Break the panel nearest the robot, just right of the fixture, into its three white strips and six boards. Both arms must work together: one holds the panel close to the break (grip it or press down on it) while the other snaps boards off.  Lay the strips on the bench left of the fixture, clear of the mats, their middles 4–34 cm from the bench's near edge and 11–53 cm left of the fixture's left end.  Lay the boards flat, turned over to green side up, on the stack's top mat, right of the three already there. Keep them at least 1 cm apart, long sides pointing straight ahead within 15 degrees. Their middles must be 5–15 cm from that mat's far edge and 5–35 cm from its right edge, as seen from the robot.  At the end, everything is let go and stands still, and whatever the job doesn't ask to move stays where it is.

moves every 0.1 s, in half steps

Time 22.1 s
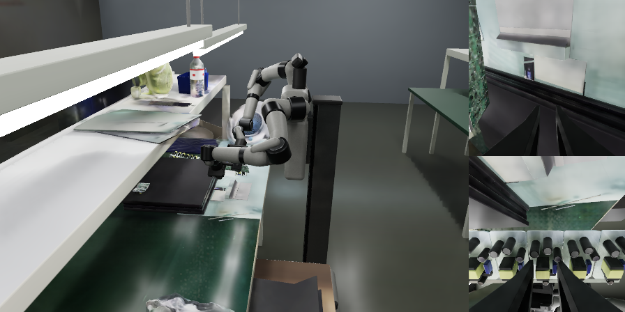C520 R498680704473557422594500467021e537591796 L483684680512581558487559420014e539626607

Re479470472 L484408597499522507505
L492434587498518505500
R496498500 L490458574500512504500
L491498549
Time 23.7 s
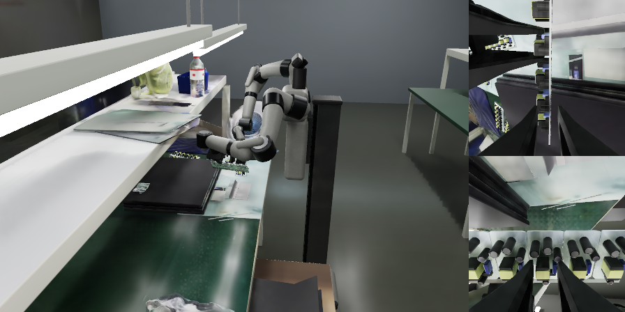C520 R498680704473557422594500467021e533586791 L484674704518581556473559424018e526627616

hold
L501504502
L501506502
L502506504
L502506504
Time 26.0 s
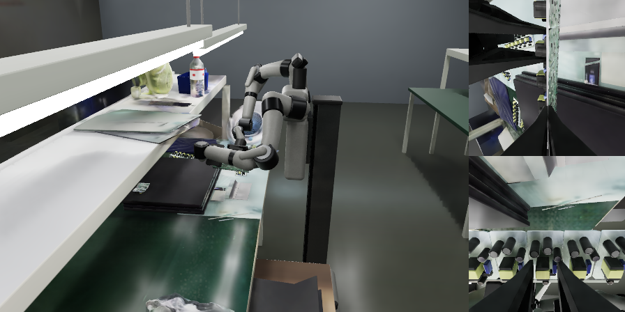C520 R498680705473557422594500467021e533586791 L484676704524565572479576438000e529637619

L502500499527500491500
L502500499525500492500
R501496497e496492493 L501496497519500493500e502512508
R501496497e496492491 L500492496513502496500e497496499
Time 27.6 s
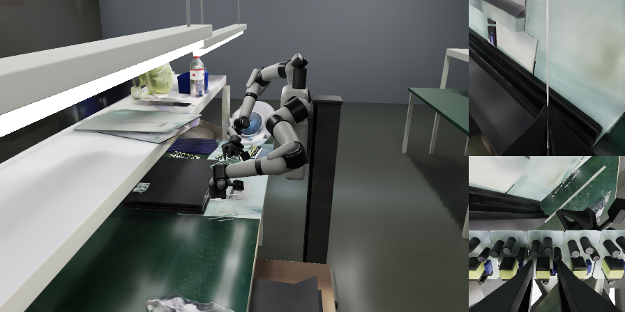C520 R491676707472553420564448443021e537591797 L480699659488575565510566426000e554630604

R496498513481526458490 L530548447509478496500
R487490513474536444490 L530558440513474498500
R477486516471544432490e526534530 L516560443507478501500
R481490516470544430490e530540532 L514556470505490497500
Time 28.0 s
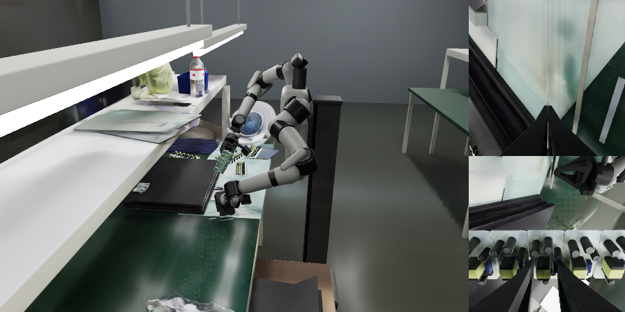C520 R486672709471549418523420445021e540595800 L486711649480572567523570432000e563636605

R487488520463536440490 L496528487
R496486522460524451490 L482508487e493514508
R491470527450506476490 L487502496e501518511
R486452530443492497490e550618533 L496506502
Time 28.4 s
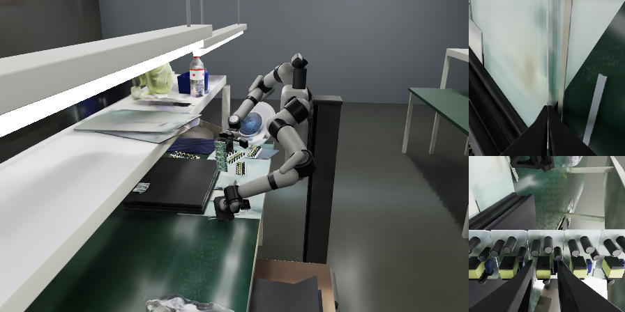C520 R481664712472529408496404471021e544604804 L484714647478571567522570432000e562639607

R498472528454490503490 L501502502503500501516
R521500521463490498490e570650514 L502500499500502500516
R530522510481494494490e550598502 L500500496498502501513
R527522496494496492490 L499504489
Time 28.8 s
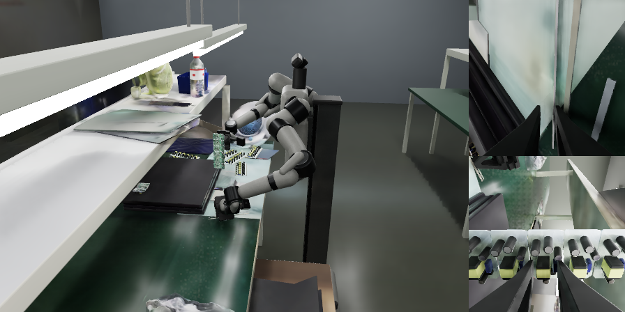C520 R480661716475509404499400491021e553626807 L484714648477569569522572434014e562639607

R515506495 L504504478e507510505
R504498498 L508504467e512512505
R504498500e517530498 L509498473486500494500
R504498500e522538496 L507490487475500490500
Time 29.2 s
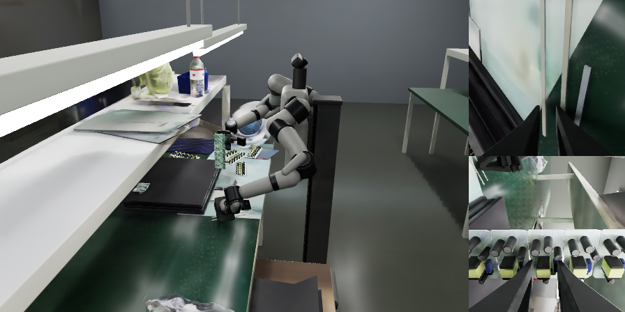C520 R481661716476510403500400490021e555628807 L484714643478574563524567430015e564640607

R509506496 L504466516468502489500
R513510494 L499444543468502489500
L490430579486502494500
Re522540491 L483428596503500496500e491500500
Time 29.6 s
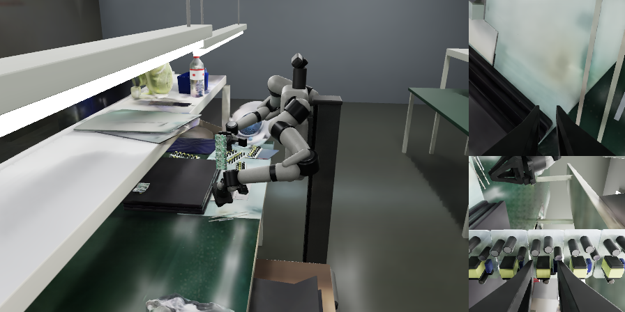C520 R482662716477510403498400490021e556631806 L483703654483584551529554421015e564636606

Re525546487 L486430597520498481507e462486495
R506502495 L481426592531496469507
R509504496 L481430570538494452515
R497496504 L484438548541492439512
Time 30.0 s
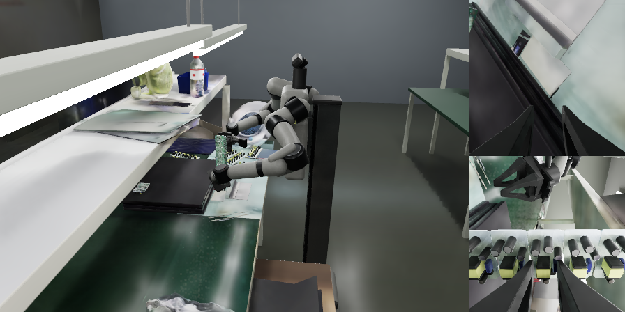C520 R483663715477509403497400491021e558635805 L483692672501571570546562436026e554631604

R497496504e521538487 L482458518523496462507
R496498502e521542485 L474442529530498465513
R503504496 L485434550547494441512
R505504497 L489434559554492428518
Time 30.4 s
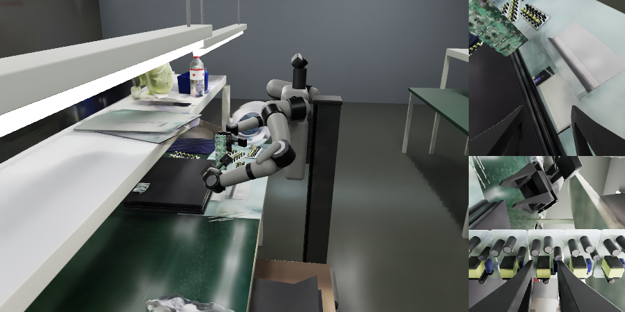C520 R483663715477509403498400491021e561640803 L483682680525541588576547456045e542630608

R497498504 L485430559553492431512
R497498504e515530486 L483432555553492431518
R497498504e516534483 L489438555552492429512
L496450560544494440514
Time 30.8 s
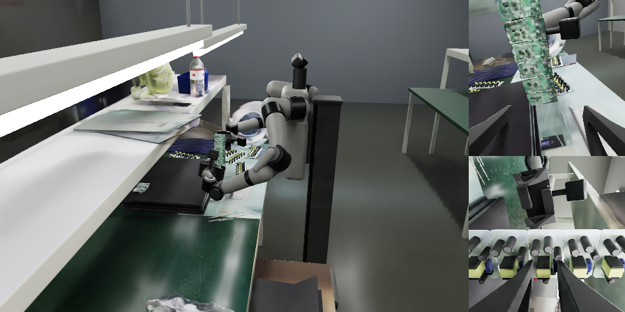C520 R482662716476509403498400491021e562643802 L480670691527493596595515474066e539636613

R504502498 L503458564536496451509
L509466572524498472505
Re510522488 L513480570512498487500
Re511524486 L512486555e491504509
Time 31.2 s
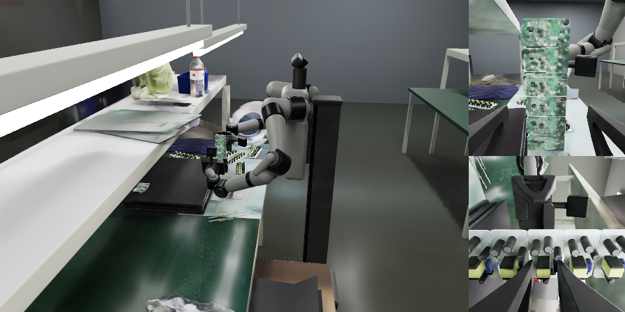C520 R483662715477510403498400490021e563645801 L482666704522474594597500477072e539641616

L508490538e492500506
L500492518
L491490504
L494490501
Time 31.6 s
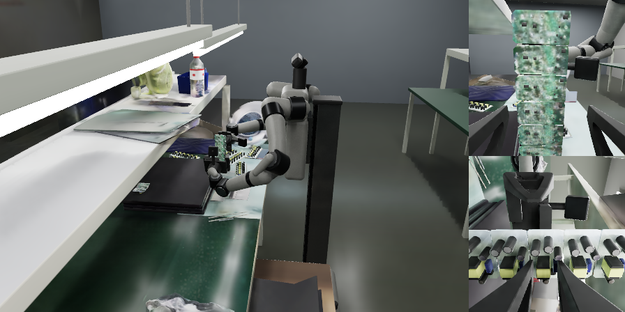C520 R483662715477510403498400491021e563646800 L484666707522474594597498476072e539641617

L494492501
L496492500
L496492500
L496494500
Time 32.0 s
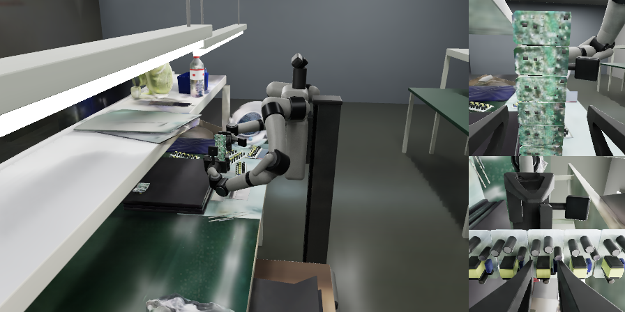C520 R483662715477510403498400491021e564646800 L484666708522474594597499476072e539641617

L497494499
L498496501
hold
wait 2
L499494507500498500496
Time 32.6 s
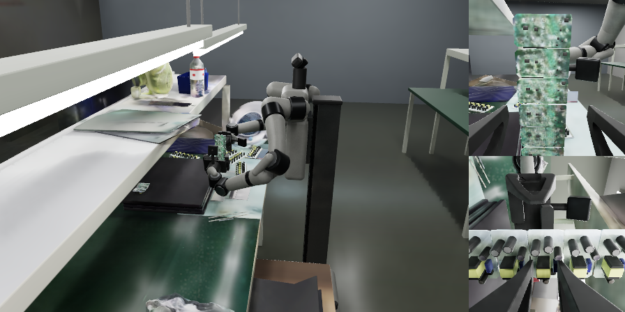C520 R483662716477510403498400491021e564646800 L483665708522474594597499477072e539641617

L497490517
L501486529503500501491
L504486534502500499494
L509492531
